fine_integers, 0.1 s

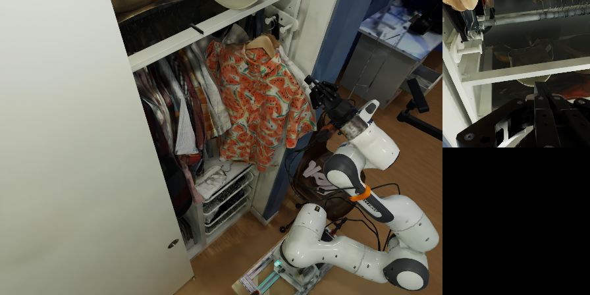R 280 -163 817, 94 10 33, -13 99 9, 1. Camera -71 483 1409, 45 -37 -81, -64 -77 0
28007,-16321,81715,-64,12362,1696,122

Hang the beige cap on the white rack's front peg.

29333,-16514,84445,1306,12777,3547,1622
